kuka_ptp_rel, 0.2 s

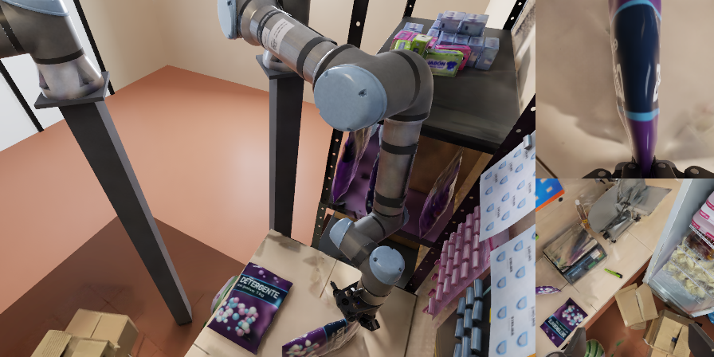R joints -72 -53 -113 -78 83 16, 370 -365 1089, 45 0 -89, 0 -100 -1, 88. L joints -73 -186 -74 -11 88 102, 606 345 149, 0 -3 -100, -100 -9 0, 7. Camera 874 -6 1064, -70 20 -69, 27 96 0

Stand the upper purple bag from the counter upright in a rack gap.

L: PTP_REL {A1 0.03, A2 0.02, A3 -0.08, A4 0.06, A5 -0.05, A6 0.00}
L: GRIP(39.8)
